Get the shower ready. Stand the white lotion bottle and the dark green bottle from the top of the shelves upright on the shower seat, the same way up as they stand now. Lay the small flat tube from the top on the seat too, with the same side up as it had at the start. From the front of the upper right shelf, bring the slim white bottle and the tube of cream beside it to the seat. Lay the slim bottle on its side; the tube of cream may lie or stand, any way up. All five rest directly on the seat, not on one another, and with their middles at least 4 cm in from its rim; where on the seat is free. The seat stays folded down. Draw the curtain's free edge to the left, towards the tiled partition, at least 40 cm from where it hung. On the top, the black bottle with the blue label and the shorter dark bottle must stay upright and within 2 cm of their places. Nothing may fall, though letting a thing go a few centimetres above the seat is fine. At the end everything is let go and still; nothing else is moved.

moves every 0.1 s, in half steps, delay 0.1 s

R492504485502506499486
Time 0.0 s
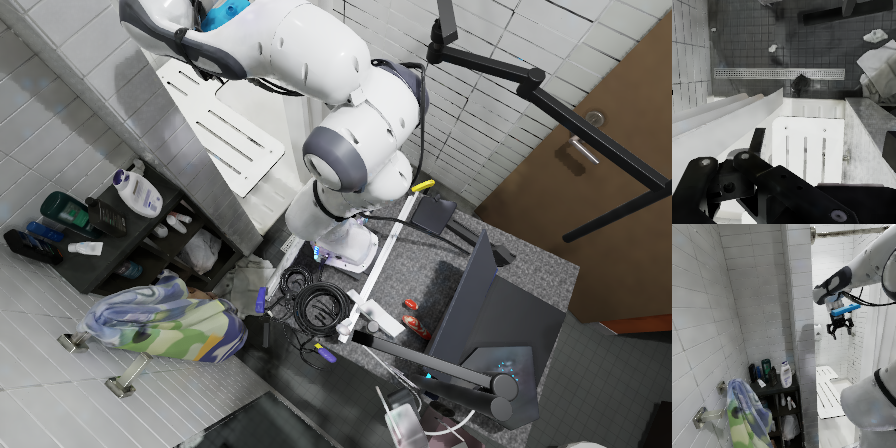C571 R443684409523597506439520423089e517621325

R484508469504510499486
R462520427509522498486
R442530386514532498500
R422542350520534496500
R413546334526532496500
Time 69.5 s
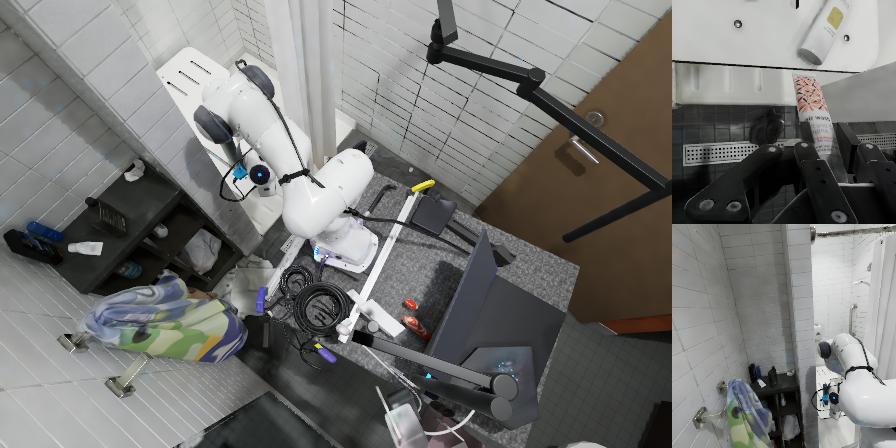C571 R430859432490587548563468570025e442694391

R386576616514534519490
R379578595512526516490
R395584565506516510490
R413590547504510507490
R443590529498504504490
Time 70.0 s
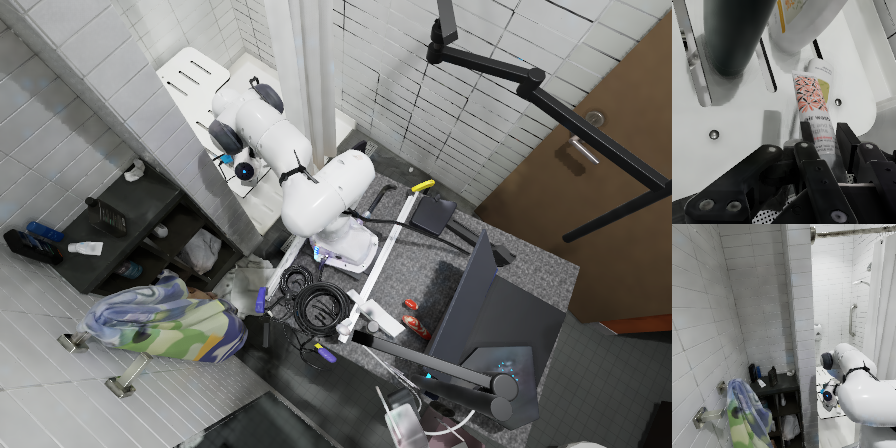C571 R412869453491580560580470552025e445712393

R464586516
R479576510
R487564509
R492550509
R492538509
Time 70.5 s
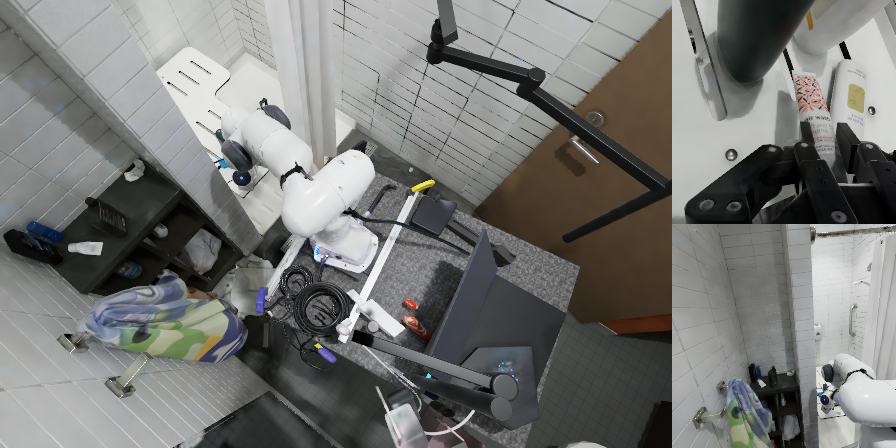C571 R407882455490578561580470552025e448729390

R494526508
R492516507494502500490
R495508507494504500490
R498504507
R498504507
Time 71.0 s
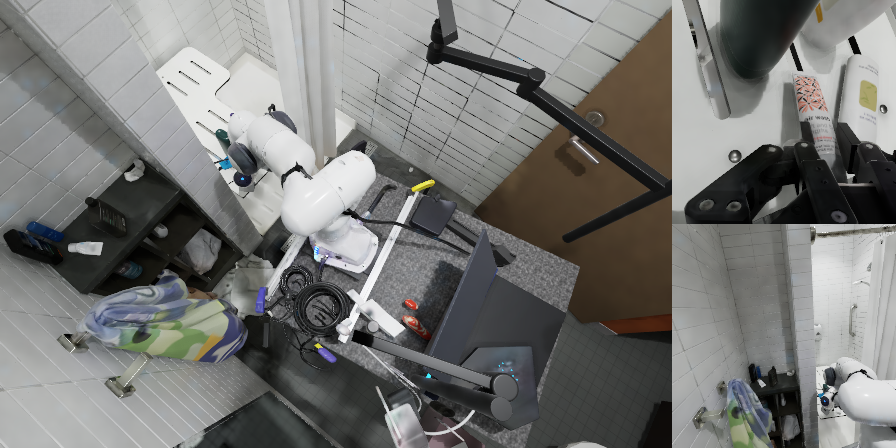C571 R406886455490579560580471552025e452734390

R498504504
R498504504
R501506502
R502506499
R500504497
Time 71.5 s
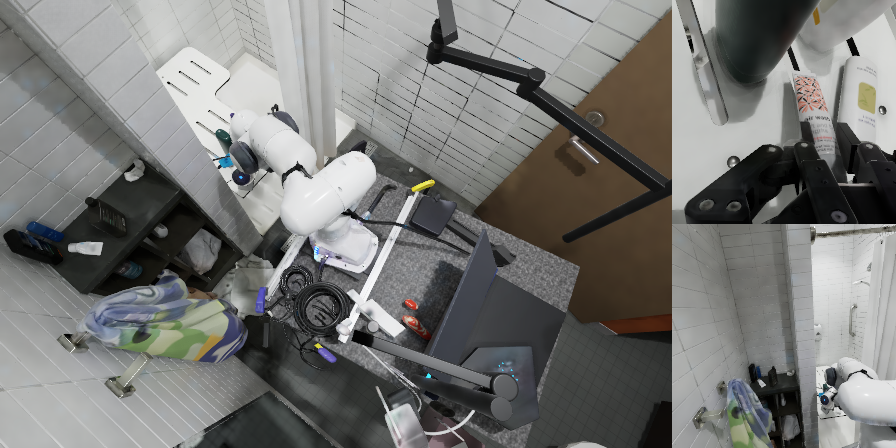C571 R406886456491579560581471551025e453735390

R499502496
R499502496
R500500497
R500500497
hold
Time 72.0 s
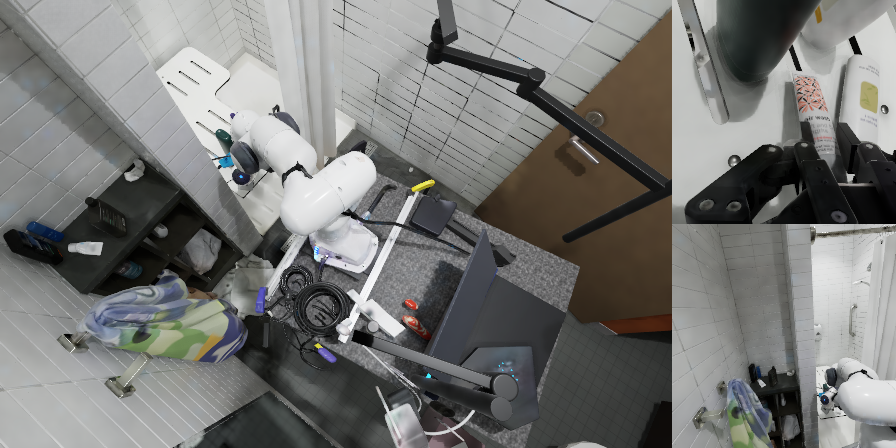C571 R406886456491580559581471551025e453735390

hold
hold
R498496501
R498496501
R498496501501500502522
R498496501501498502522
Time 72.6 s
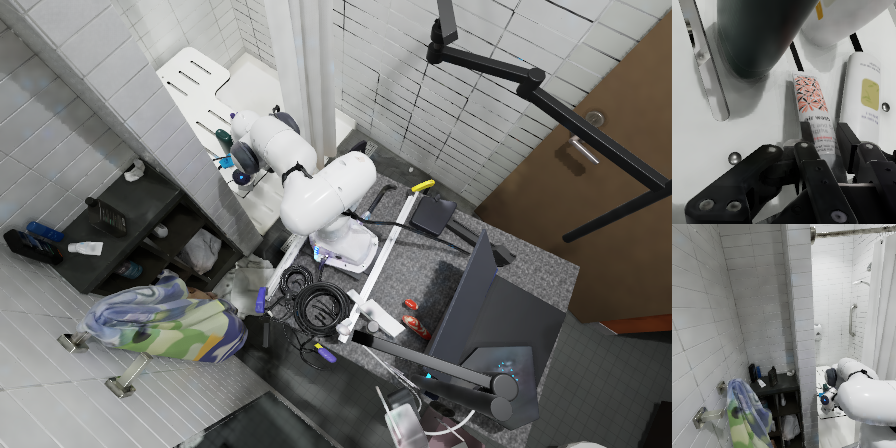C571 R406887456491580559581471551025e453736390

R498496501501498502522
R498496501501498502514
R501482492
R503468482
R520440462499496496526
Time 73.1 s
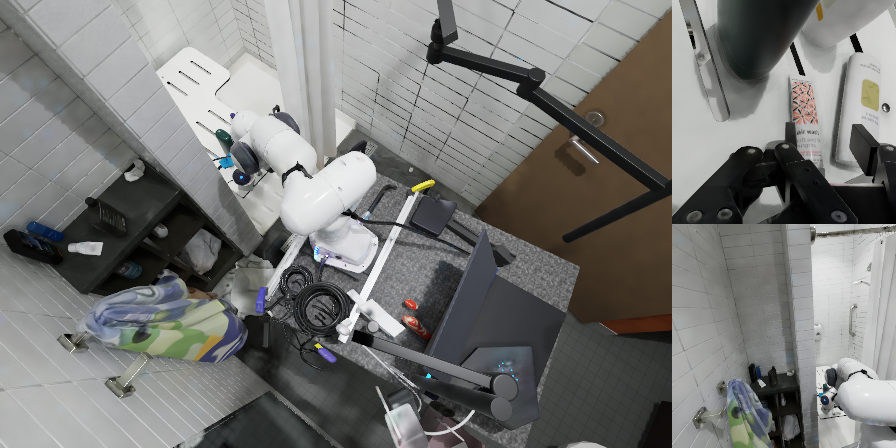C571 R406886456490580559581472551047e453734391

R539414447496492490526
R579386441492486478525e453320525
R613364441488480471512e461300526
R638342433485492468500
R650330419484504469500
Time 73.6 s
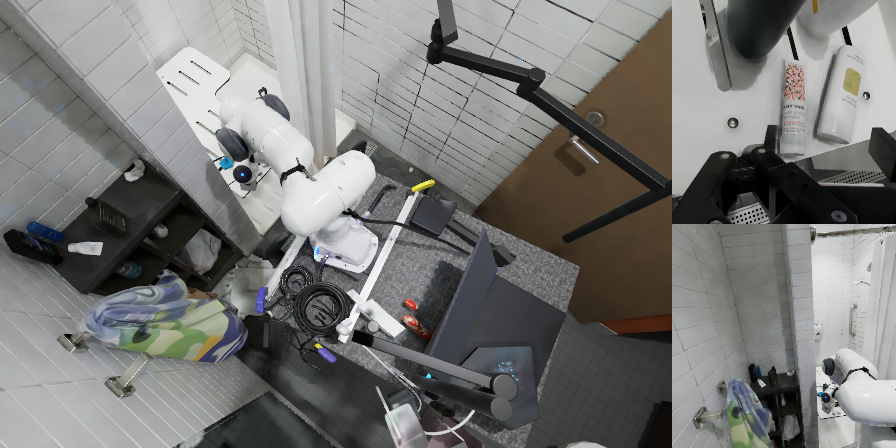C571 R413875449492583555575469559073e447717393

R638320400487528476500
R625316385495548483500
R603324378505566493500
R589332380513576499500
R575346389519582507500
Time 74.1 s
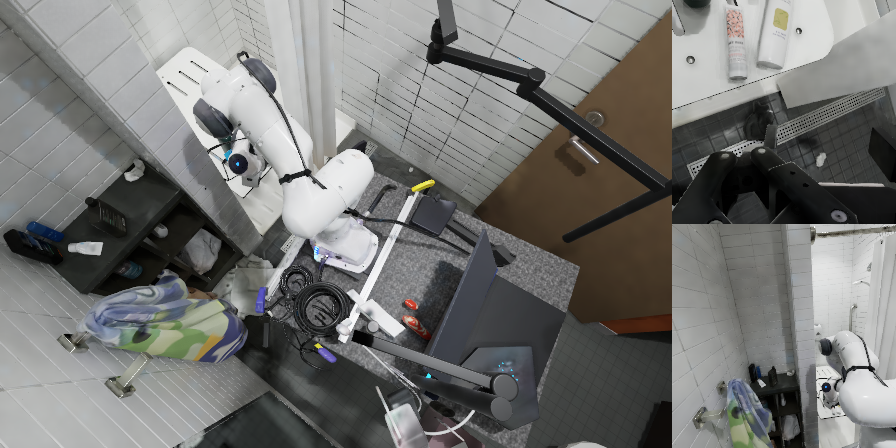C571 R431848434511587548584466543073e444684390

R566358397522586510500
R552368401526584514500
R539372402529584517500
R525374398533582522500
R515374396534580523500
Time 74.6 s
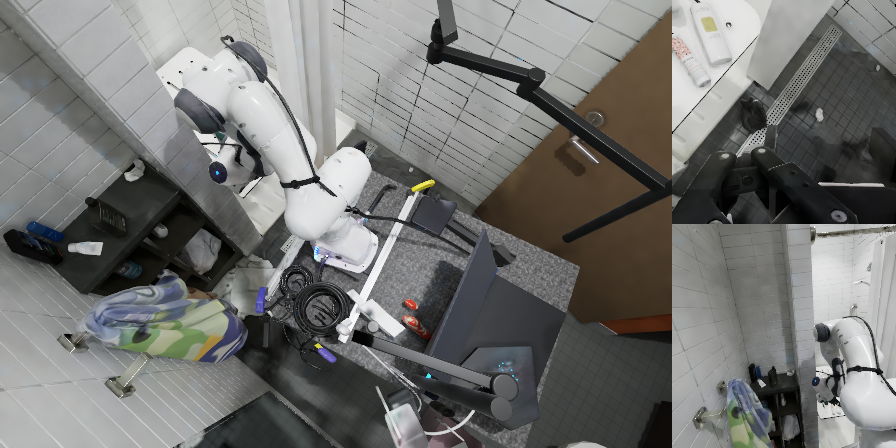C571 R438825415530583548595475484073e445660377

R497368388537576527500
R484362381539572530500
R462356374540564531500
R448352370540556534500
R432354371535548533500
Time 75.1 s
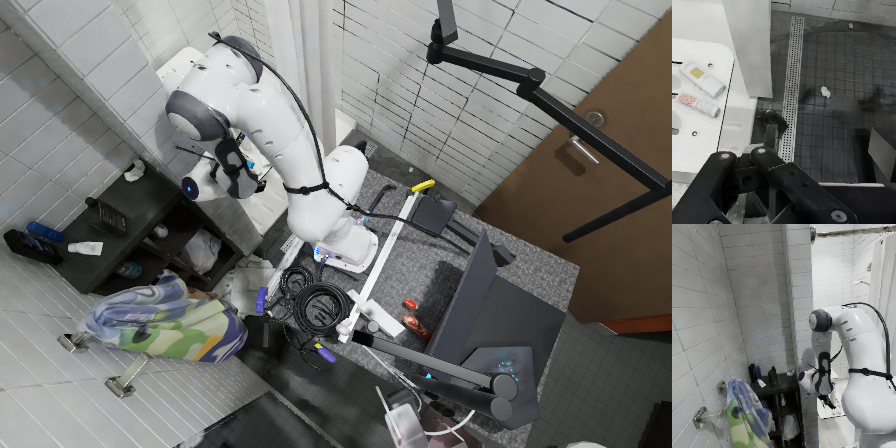C571 R431807397536579550582499443073e449645363

R422358374530542535500
R413366382522536534500
R407374388516532536500
R396382394508528536500
R386386398502526536500
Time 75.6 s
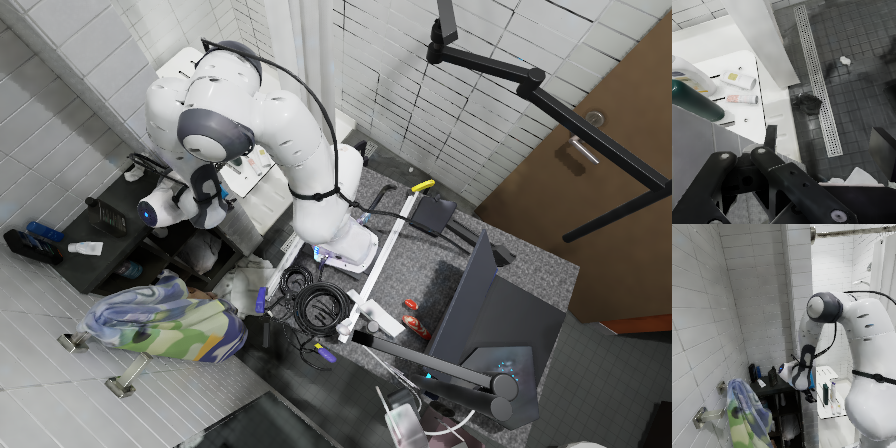C571 R411784372529580553563526427073e457633347

R376392401496524535500
R369396402491522535500
R362402406486518533500
R359404408482514531500
R351410412478510530500
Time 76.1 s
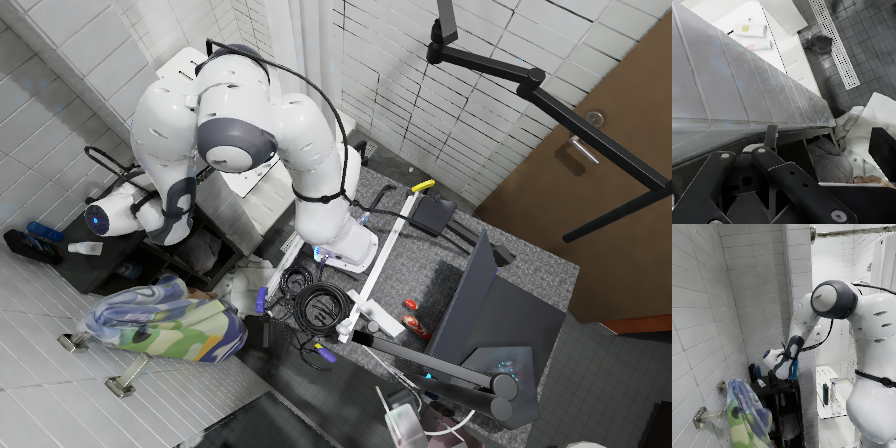C571 R385765354514588546547535419073e464628340

R346416412475506530500
R337426414474502531500
R331436414471498531500
R323454416471498531500
R316470417473498529500
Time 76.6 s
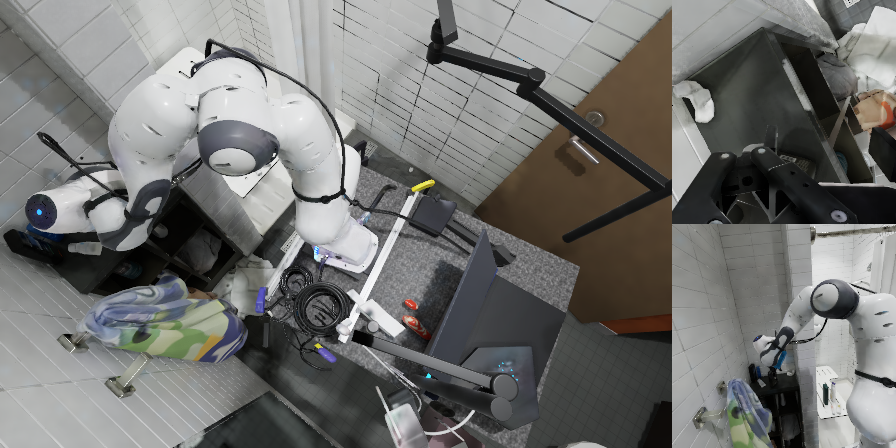C571 R356747339493594533537533413073e462629338

R310494419471506531500
R303516420471516531500
R317550431468534530500
R331576443470548529500
R357600461470562524500e385614481
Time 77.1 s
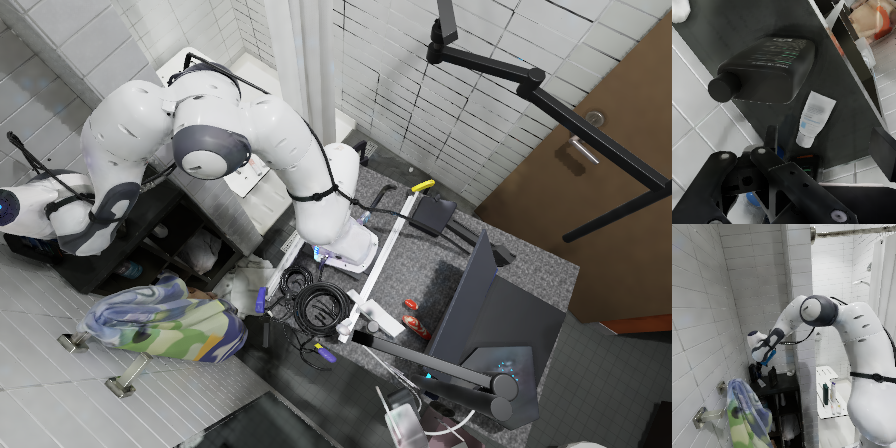C571 R325745325474595518523524406073e449638340

R376612471470572521500
R398608478472572517500
R416598477472570514500
R437572483477554510500
R453550488483542507500
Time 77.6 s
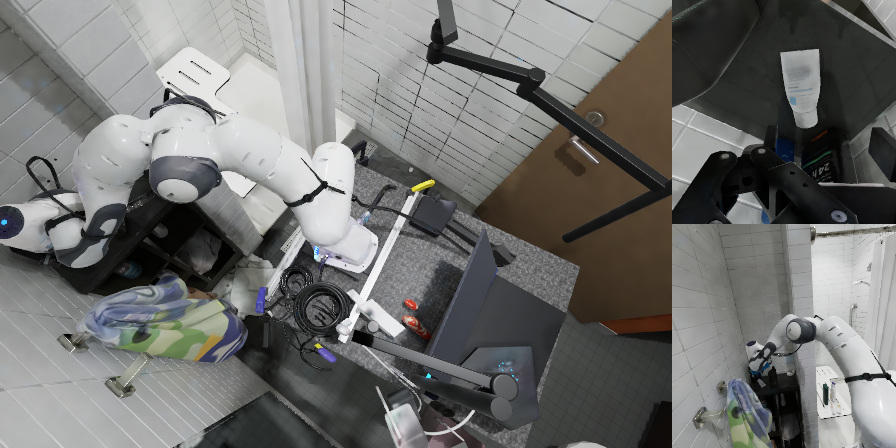C571 R307764320469594513480507402073e433655337

R468526494488526505500
R478512496493514504500
R486504496496508501500
R492504497497506500500
R493506495
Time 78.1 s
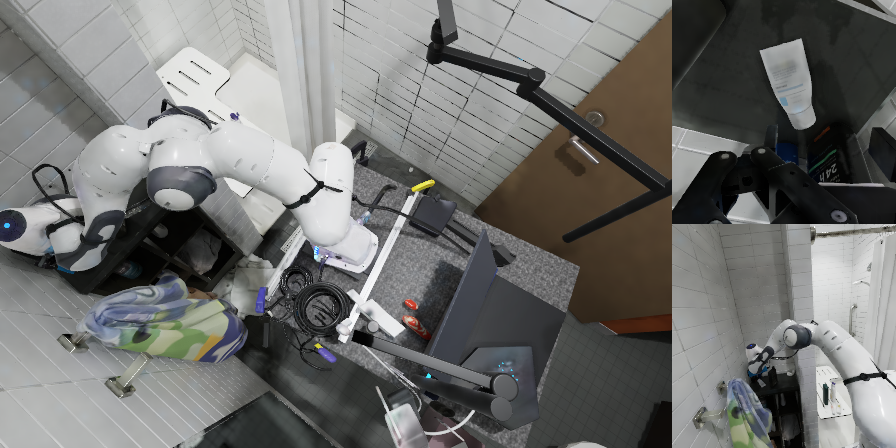C571 R302768320467594512468501405073e429661336

R495506497
R495508497
R496506498
R499506498
hold
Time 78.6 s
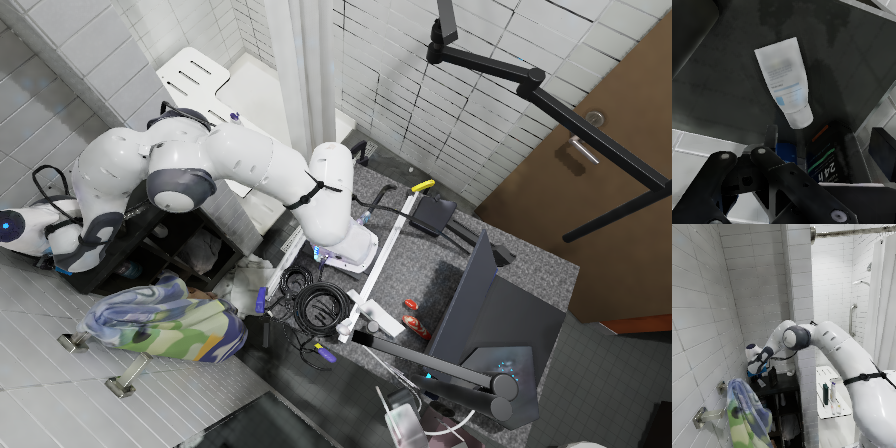C571 R302768319468594512466500406073e429662335

hold
R503498503
R503496503
hold
hold
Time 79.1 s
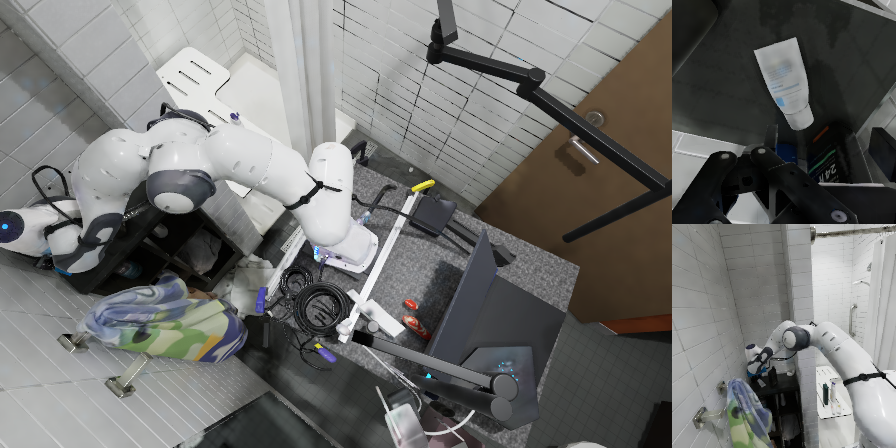C571 R301769319468594512465500406073e428663335

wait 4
R502514506
R502528514
R503552521
R504574526
R503584521
R502584517
R499576511
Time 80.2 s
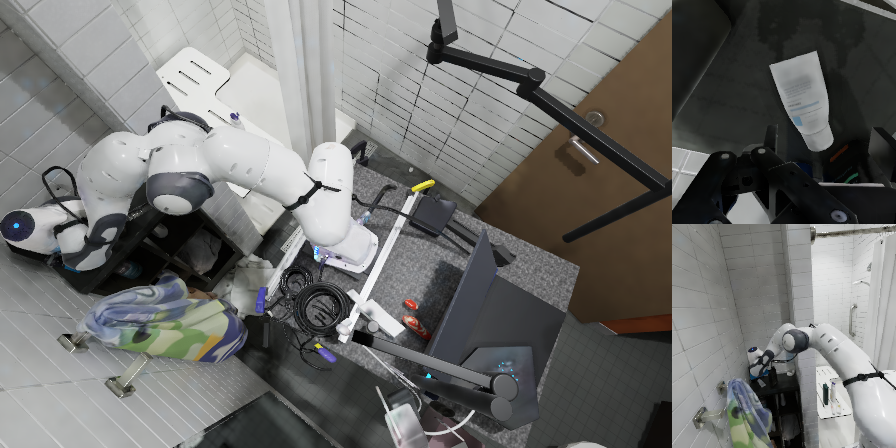C571 R303777323470595513464501407073e427666336

R497566505498496504500
R493552501500496506500
R490542501500498506500
R487526501501498507500
R484514500501498507500
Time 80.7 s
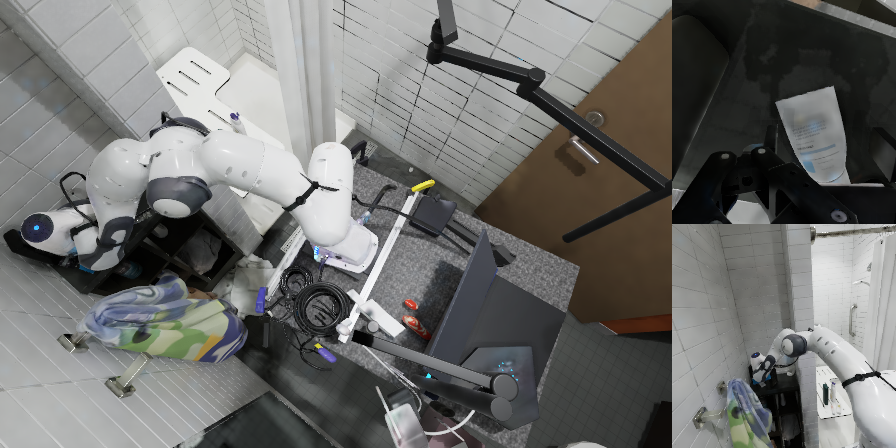C571 R305788324471595511464500407073e425671336

R484506500502498506500
R486504499502498506500
R486504499502498506500
R489506499502498506500
R489506499
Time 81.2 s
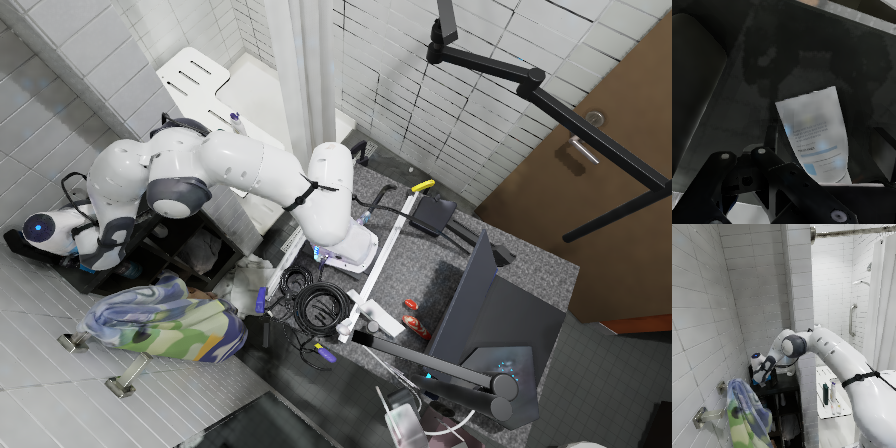C571 R304789325470595511464500407073e424672336

R492506499
R494504500
hold
hold
hold
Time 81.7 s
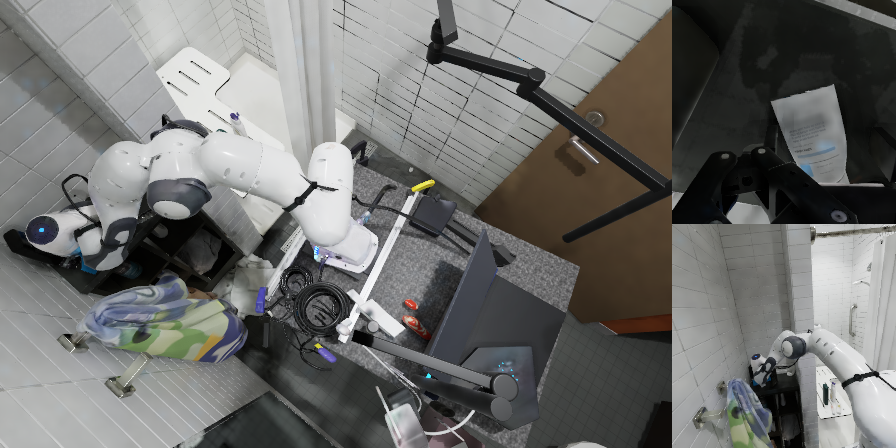C571 R303790324468594512465500406073e424673336

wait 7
R503500500
R503502500
R503502500499500498460
R503502500499500498460
R503502500499500498460
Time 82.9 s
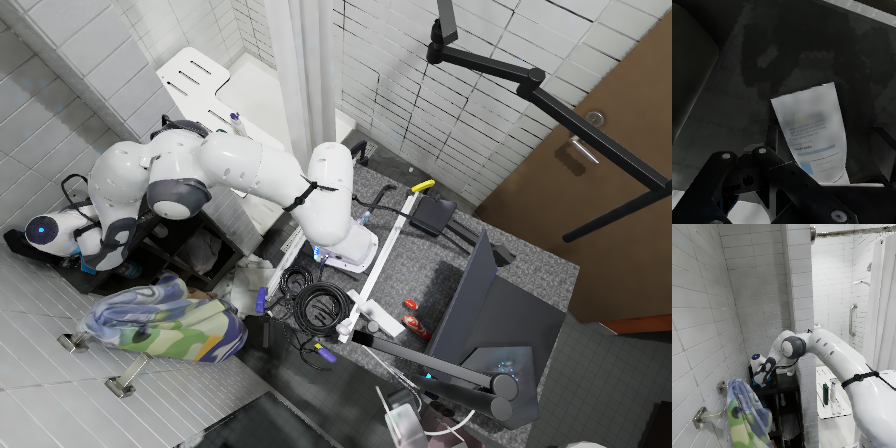C571 R302790324468594512465500406064e424673336

R503502500499500498460
R504506499499500498460
R504506499499500498460
R504506499499500498460
R504506499
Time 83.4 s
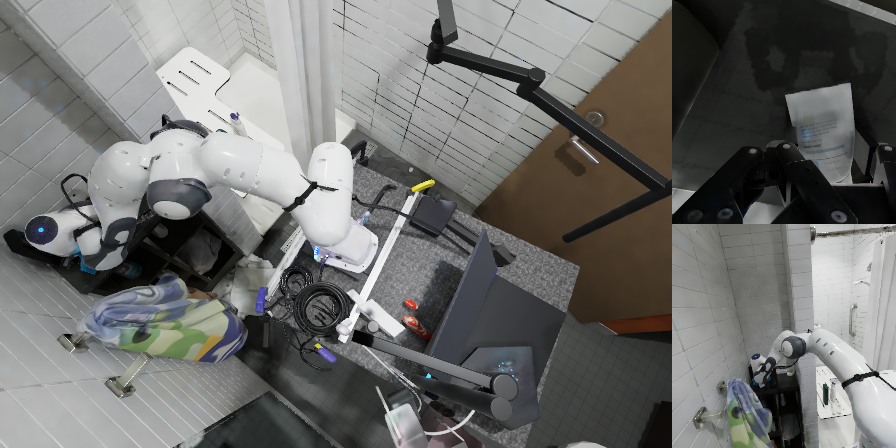C571 R302790324467594512465500406046e424673336

R504506499
R504506499
R504504499
R503492497
R502478496
R496454490
R493432483
R489426481
R486426481
R489444488
R492462491
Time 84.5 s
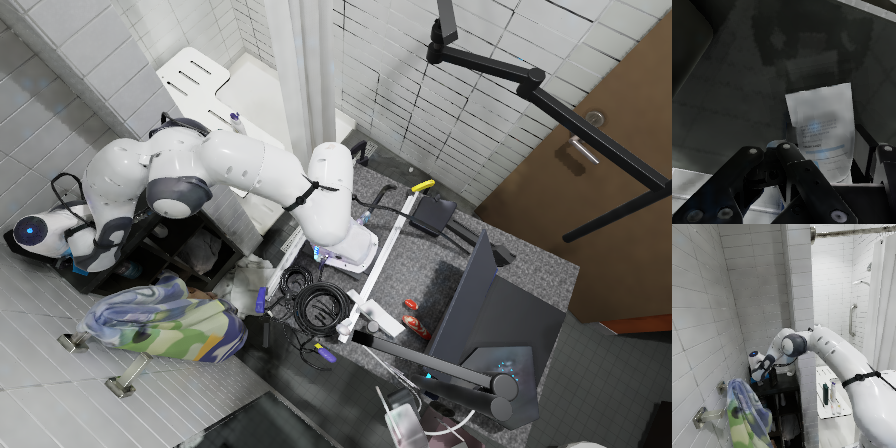C571 R301782322468594513465501406046e425670336

R495476494
R496480495
R496480495
R495480494
R496482495
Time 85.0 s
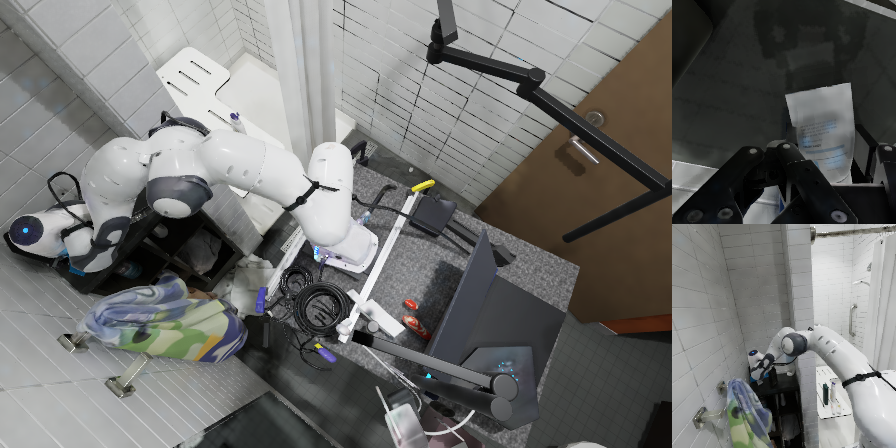C571 R301781322468594512465500406046e425669336

R497484497
R499490498
R500496500
hold
hold
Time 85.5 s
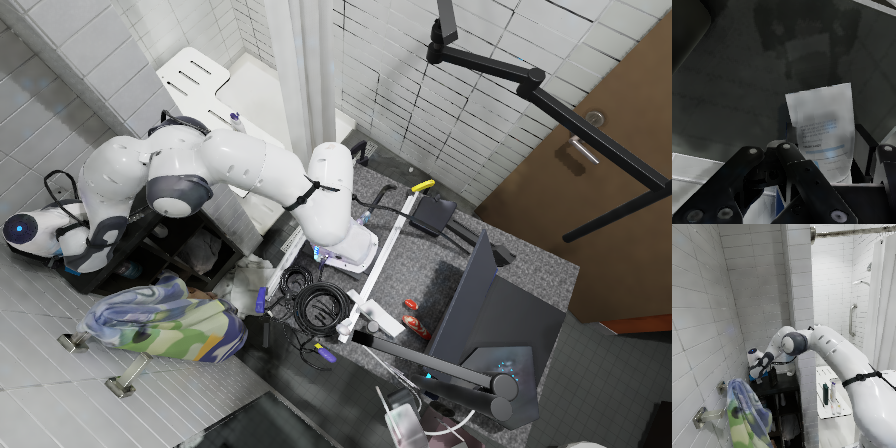C571 R300779321468594512465500406046e426668335

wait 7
R512490492503490497490
R524476487508480493490
R553444475516460488490
R579410468524444485490
R610384468528434481490
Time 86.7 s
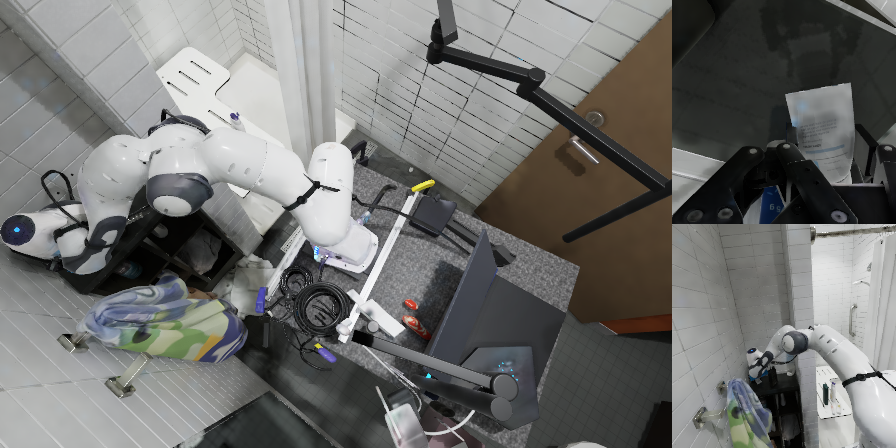C571 R302777318470595510477503403046e427666336

R632370472531430481490
R654386493528446483490
R668410513524464487490
R686456545513496491490
R697490567508522493490
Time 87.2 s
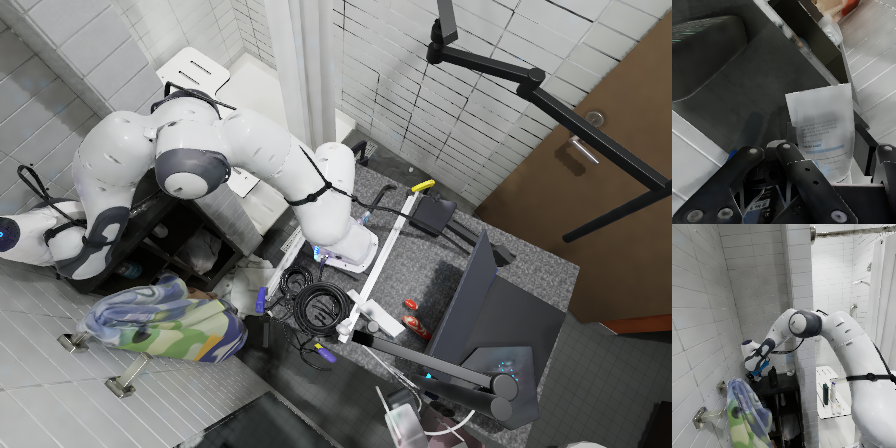C571 R323758311477597512513515402045e440646336

R699528584496550495490
R693548589489570499490
R681564591483582502490
R667570593481588503490
R655574592481590503490
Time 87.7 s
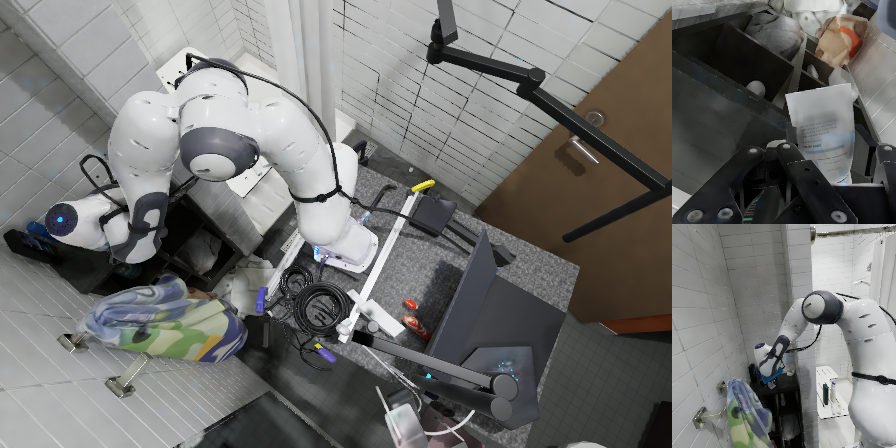C571 R355766324487598514482511402045e455633339

R647576592480592502490
R641580594482592500490
R638582597483592499490
R636584604485590498490
R633588607483588496490
